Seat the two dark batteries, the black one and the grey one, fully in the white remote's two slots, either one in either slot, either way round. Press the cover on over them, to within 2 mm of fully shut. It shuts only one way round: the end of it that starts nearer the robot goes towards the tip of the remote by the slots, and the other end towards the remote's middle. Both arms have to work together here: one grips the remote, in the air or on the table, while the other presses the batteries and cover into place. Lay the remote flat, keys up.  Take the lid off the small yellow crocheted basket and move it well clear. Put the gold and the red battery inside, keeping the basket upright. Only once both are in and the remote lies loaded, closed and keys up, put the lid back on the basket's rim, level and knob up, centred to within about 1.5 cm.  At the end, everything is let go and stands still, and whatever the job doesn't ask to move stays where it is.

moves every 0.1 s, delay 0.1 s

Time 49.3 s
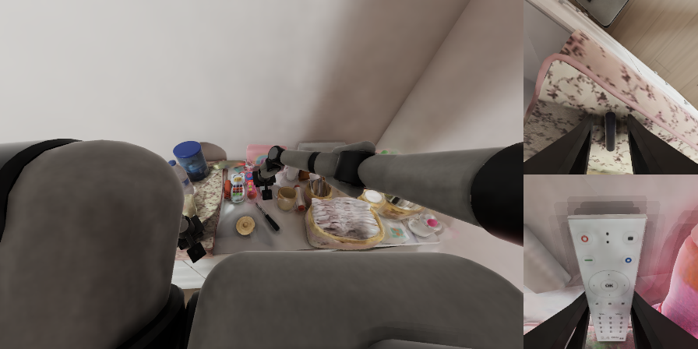C546 R503653376495596528401499487037e551558308 L439650305500600499423500436033e410531258

L498501502501500500474
L498500501501500500486
hold
hold
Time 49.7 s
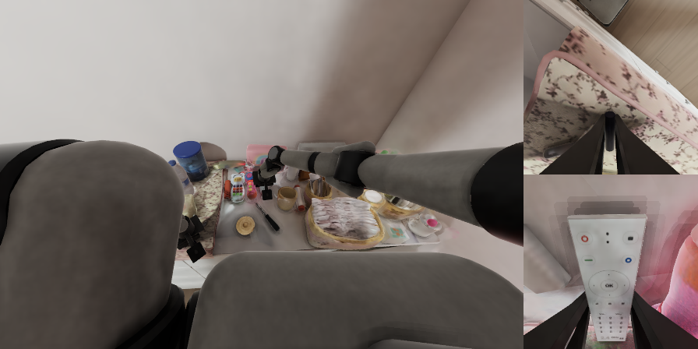C546 R503653376495596528401499487037e552557308 L438650306501600500423501436009e410531258

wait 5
R502486498
R504472496
R507453491
R509441488
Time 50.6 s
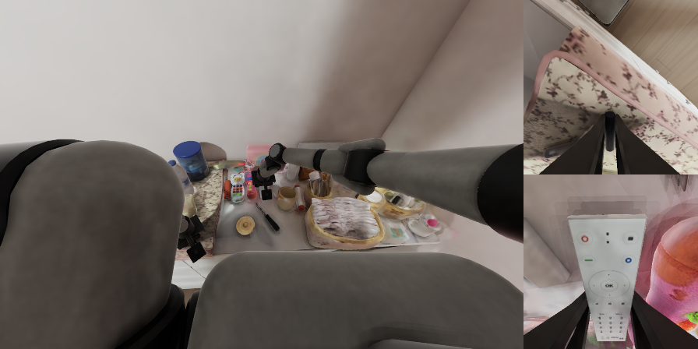C546 R501646373494596526401497485037e558554308 L438650306501600500423501436009e410531258

R508437483
R508438483
R505445478498501501490 L500483500
R499452473494501503490 L500466500
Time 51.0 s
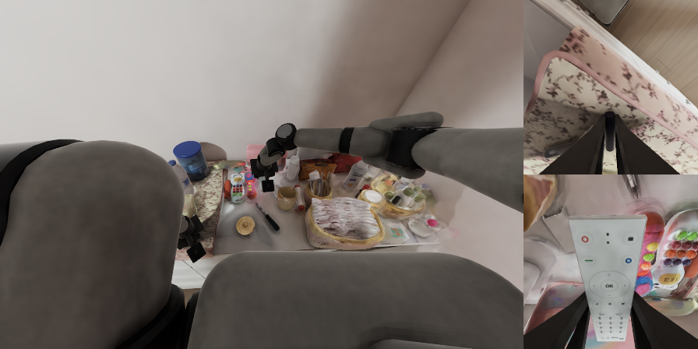C546 R501623364493596525401496485037e571542306 L439650306501600500423501436009e410530257

R491468463486502508490 L501446501
R483479455480502513490 L500437501499499500500
R477490448475501517490 L502435507498496498500
R474495444472500518490 L503437513498494496500
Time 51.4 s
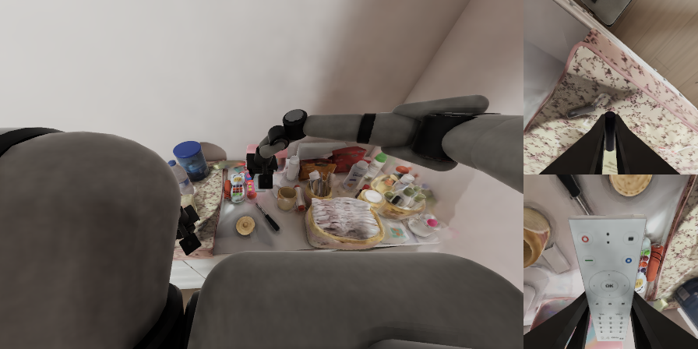C546 R495611348479598505403479489037e578536304 L439631307502600500424502435009e411518251

R473494444471501520490 L507438519498493495500
R473487447471501522490 L510439518497491494500
R476475455471501523490 L511439519497491494500
R480468460470502524490 L510439520498491494500
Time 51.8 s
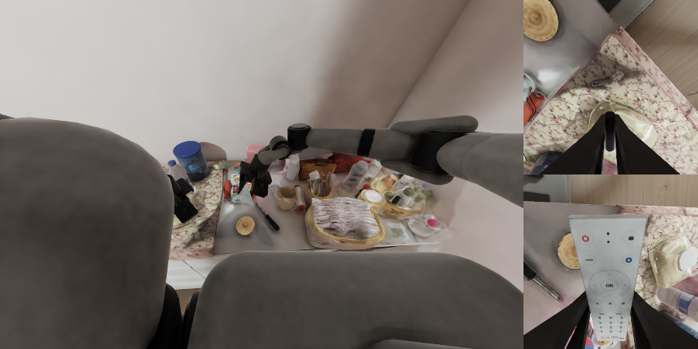C546 R484606326452582468413450504037e581544303 L442608314510599497434505425009e414510245

R483458468470503525490e510526493 L512441520498492494500
R487454472470503525490 L514443519497492494500
R493451479471503526490 L519445520497492495500
R498451485472503526490 L525447521498492495500
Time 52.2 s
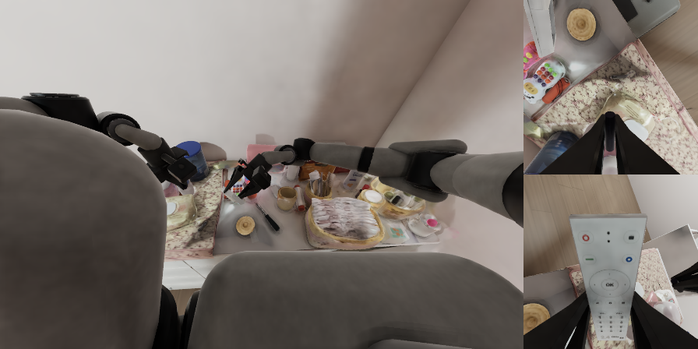C546 R477589313428540444436430532037e584553300 L446585322518598495445506417009e415506243

R506450498472505527490 L531449520498493494500
R511449505472506528490 L534450519498494494500
R519451513472507528490 L538452519498494495500
R523452517473507527490 L542453518498495495500
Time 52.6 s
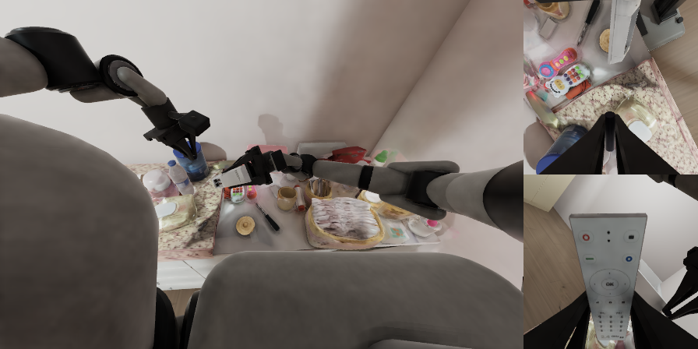C546 R480568312418487444468430563037e587562296 L457566331526597496457508410009e415506248

R531460524474508527490 L543454518498495495500
R536466528474508527490e508529480 L543453518498495495500
R544479533474509526490e508531477 L544454517498496495500
R549485535475510525490 L545455516498496495500
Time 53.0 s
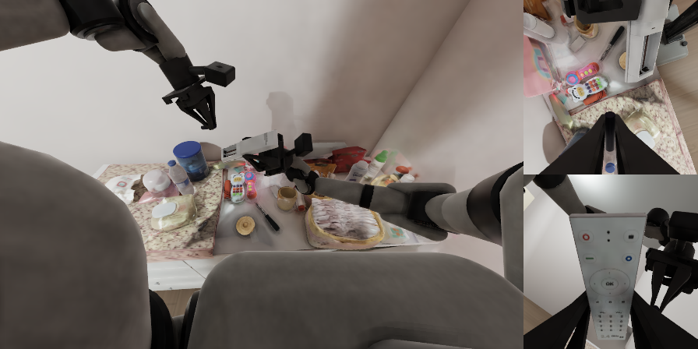C546 R493551323428439467500452588037e590572290 L472549340532595497467508406009e416508259

R550491536476510524490 L545468510498498496500
R549490535478510523490 L546479505498499497500
R535494525484507517490 L544498496
R524496516490505511490e501514487 L541509492
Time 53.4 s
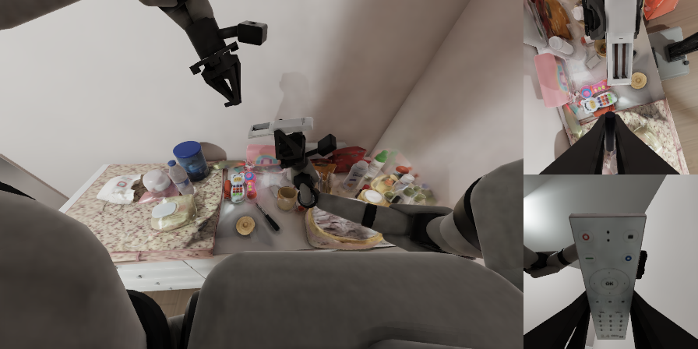C546 R511547336450413499523485596037e592580282 L488538345537593498474508404009e421508271

R512498508495502505490e500510491 L531513491
R503500503 L522508492
R499502500 L511501495e505493499
L505499495e503492497
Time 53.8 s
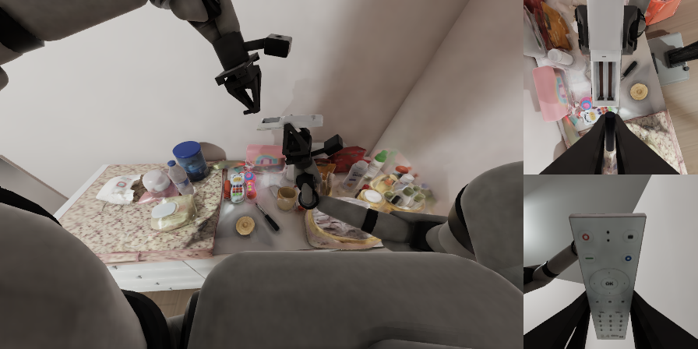C546 R516546340457410505527493596037e593583279 L498543343537593497474508404009e423509275

L504495497
L503494498
L503496498
L503496498
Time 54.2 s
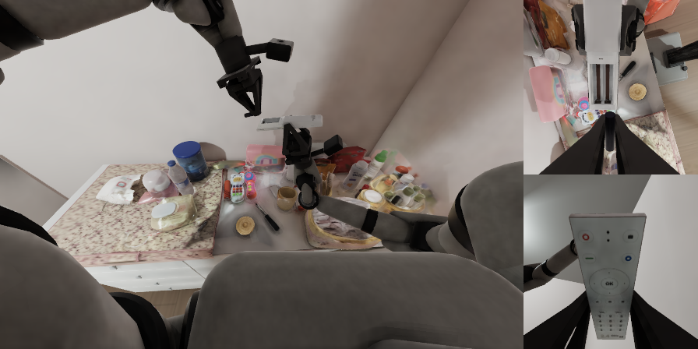C546 R516546340457410506527493596037e592583279 L498544342536593497474507404009e424508275

L502497498
L502498498
L501498498
hold
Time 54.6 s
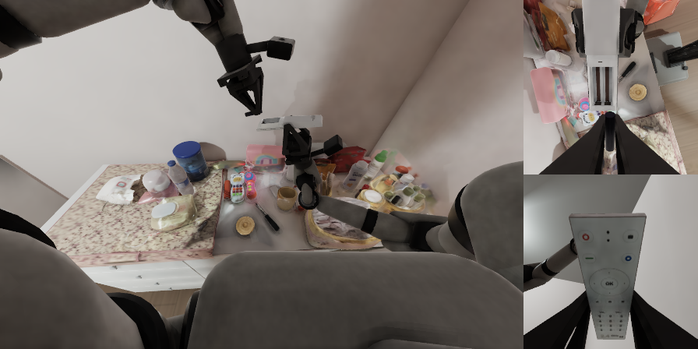C546 R516546340457410506527493596037e592583279 L499543342537593497473507404009e424508275

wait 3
L513500498499501496500
L526501495499501493500
L528505496499500493500
L522510495498500495500
L510511499498500497500
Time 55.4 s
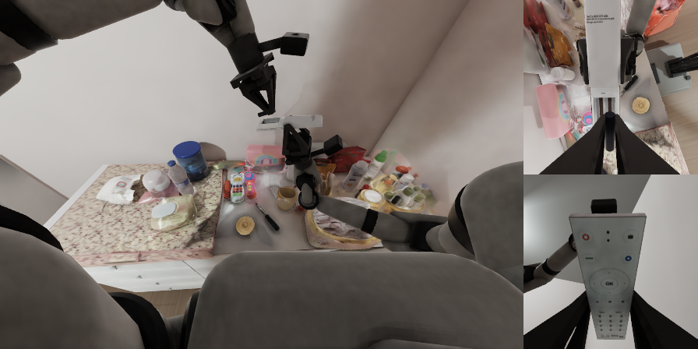C546 R516546340457410506527493596037e593583279 L507543340544590496472510405009e425508277

L502512500
L496509502
L493506503
L495504502
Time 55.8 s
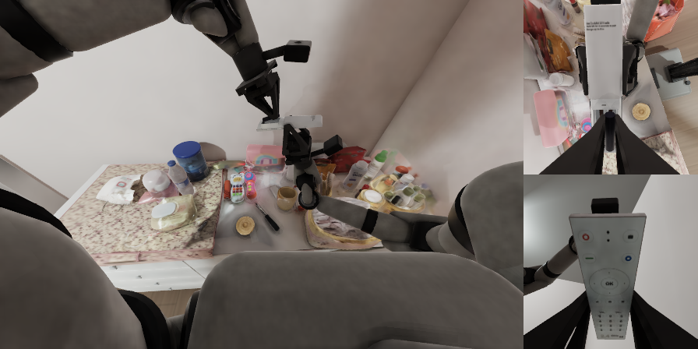C546 R516546340457410506527493596037e593583279 L509545340546589494471509405009e425510279

L496503501
L497503501500499500507
L497502501500499500507
L498502500500499501505
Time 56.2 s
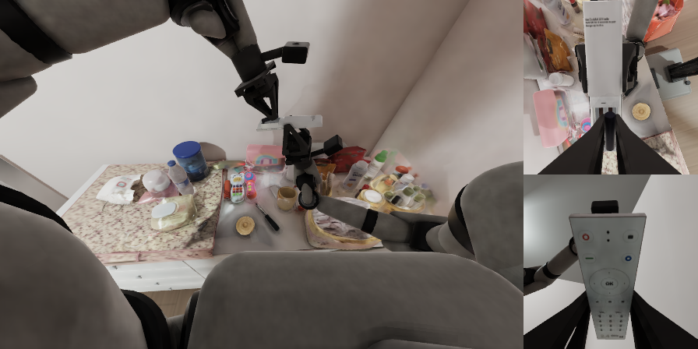C546 R516546340457410506527493596037e593583279 L508546340546588494472509405012e424510279

hold
hold
hold
L499493500
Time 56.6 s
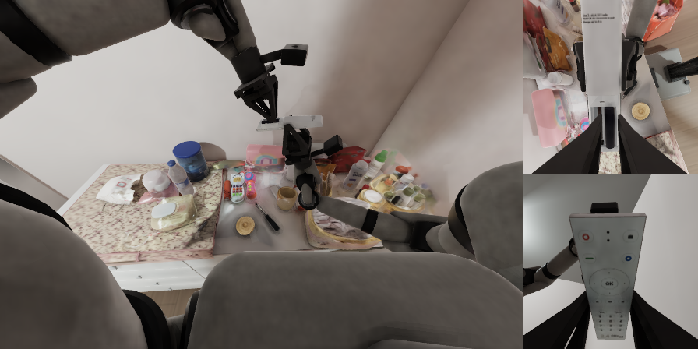C546 R516546340457410506527493596037e593583279 L508546340546589494471508405015e424510278

L498486500
L496490500505508506500
L495494501509516512500
L495498502511519514500
L496500500509517513500
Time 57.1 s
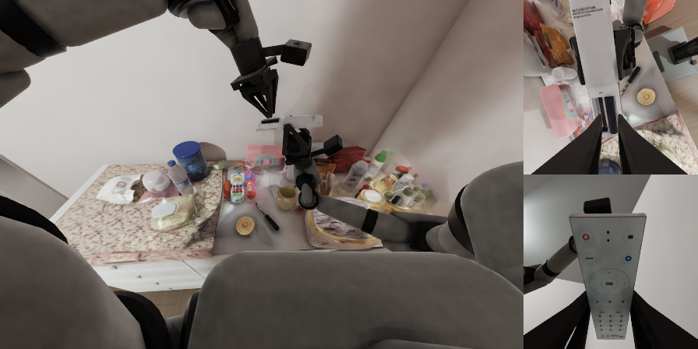C546 R516546340457410506527493596037e593583279 L506544341536593498458514410015e425509278

L497499500506512509500e506489497
L499499499504508506500e506488496
L499495501503503503500
L501495501
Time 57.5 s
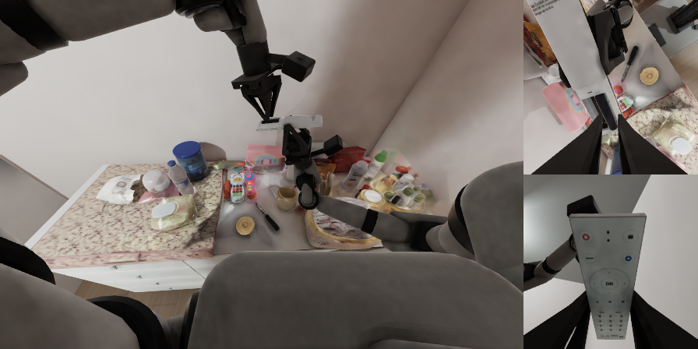C546 R516546340457410506527493596037e593583279 L505545340525597500443514419015e427507278

L500497501
L500498501
L500498501
L500498501
L500498501
L500498501
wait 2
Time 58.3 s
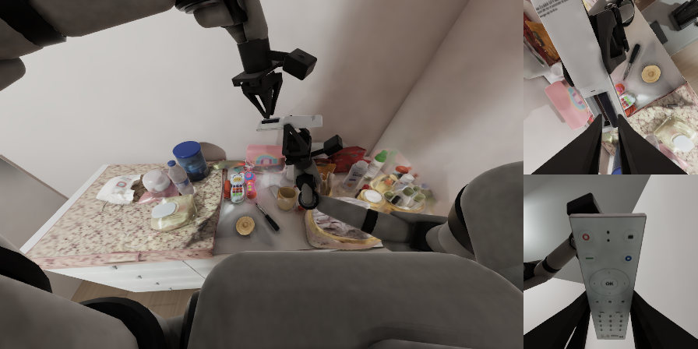C546 R516546340457410506527493596037e593583279 L505545341524597501443515419015e427506278

hold
L500499500500500500484
L500499500500500500484
L500499500500500500495
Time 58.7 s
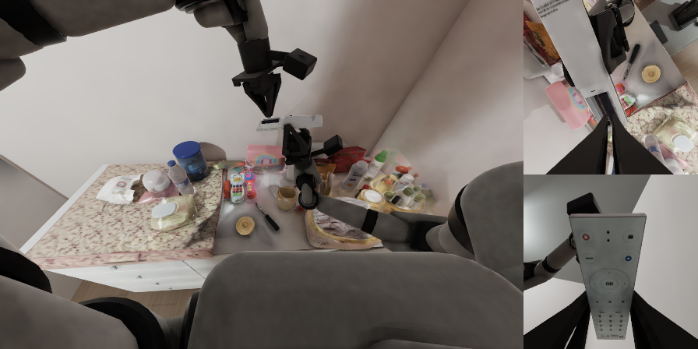C546 R516546340457410506527493596037e593583279 L505545341524597501443515419002e427506278

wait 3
L501504500
L502509500
L504512500
L505514499
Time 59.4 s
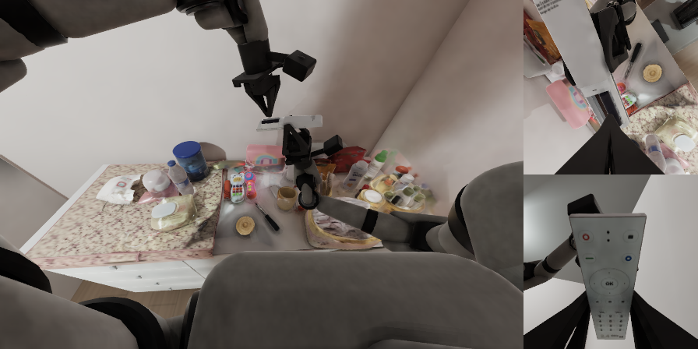C546 R516546340457410506527493596037e593583279 L505546342524597502443516419000e427506278

L506515498
L504515499e503498500
L503512498e503497499
R500496500 L502505498
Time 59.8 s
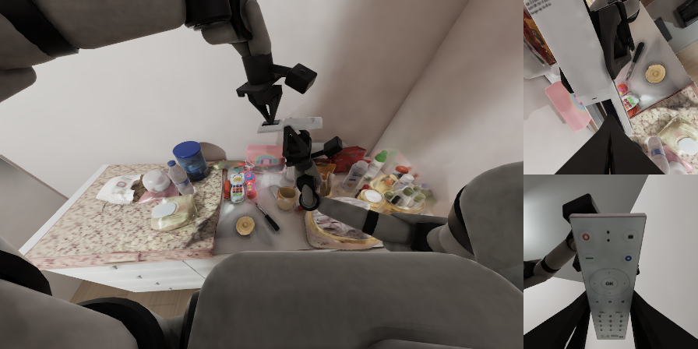C546 R517548340456410507527495596037e593583278 L506550342523597503443517420000e427506278

R500494499 L502502498
R500494499 L502502498
R500494499 L502502498
R499495499 L502503498
R499496499 L502503498
R499496499 L502503497
R499496499 L502503497
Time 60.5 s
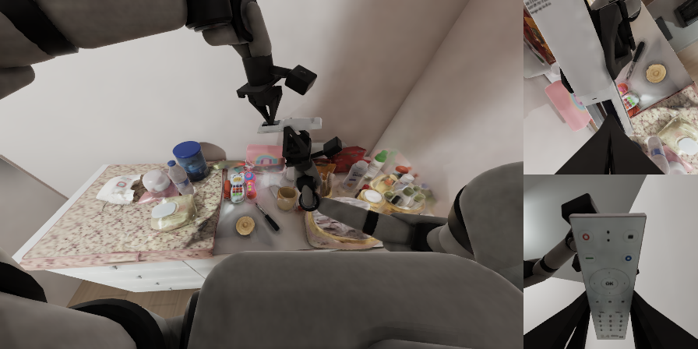C546 R517548340456410508527495596037e593583278 L506550342523597504443517419000e428506278

R500497499 L501503498
R500498499 L501503498
R500498499 L501503498
R500498499 L501503497
R500498499 L501503497
L501503497
L501503498
L501503498
L501504498
L502505497
L502507497
L501507498
L501507498
L501507498
L501507498
L501507498
L501507498
L501507498
L501506498
L502507498
L501507498
L501507498
L501507498
L501507498
L495495499
L488483499
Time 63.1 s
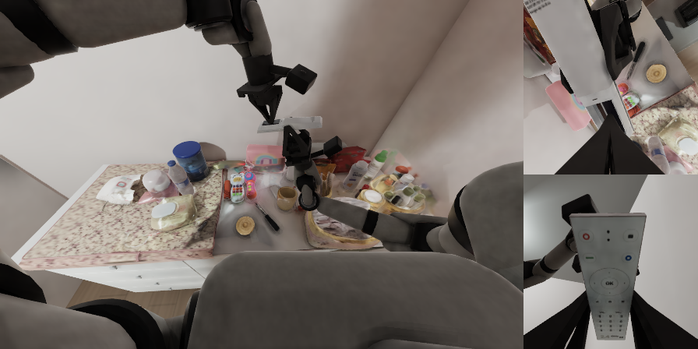C546 R517547340457410507527495596037e593583279 L506550342524597504443517420000e427506277

L465483505
R500505504 L444490513499497500500
R502510508496502499490 L435502511498486501526
R502509506497502499490 L441513503496479502526
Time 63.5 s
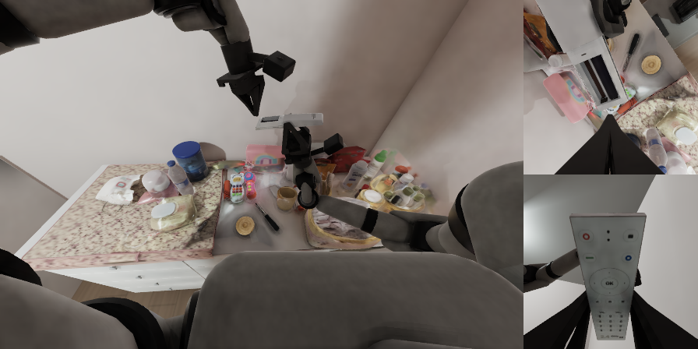C546 R516544338457410503525492596037e592583279 L493546345524597503444516419002e424505272

R502506505 L450520493496472503520
R502504503 L453523491496467503500
R501502502 L454525488496466503500
L455522490497466504500
